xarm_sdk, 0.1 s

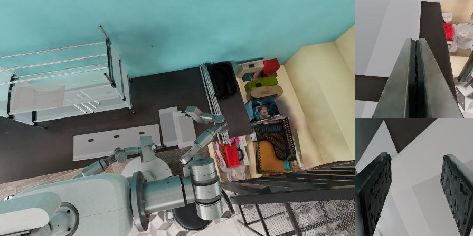R 439 -444 30, 45 56 -70, -43 -55 -72, 35. L 229 -254 17, -1 -87 -49, -100 -3 6, 0. Camera 70 -319 1260, 27 -5 -96, -20 -98 0
right.set_servo_cartesian([439.5, -444.0, 29.7, -134.2, -0.6, -38.7])
right.set_gripper_position(320)
left.set_servo_cartesian([229.1, -253.6, 17.4, 173.4, -60.7, -82.8])
left.set_gripper_position(0)

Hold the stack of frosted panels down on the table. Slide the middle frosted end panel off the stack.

right.set_servo_cartesian([426.6, -453.7, 27.6, -134.6, -0.4, -38.7])
right.set_gripper_position(326)
left.set_servo_cartesian([228.6, -252.5, 16.4, 173.6, -59.8, -83.3])
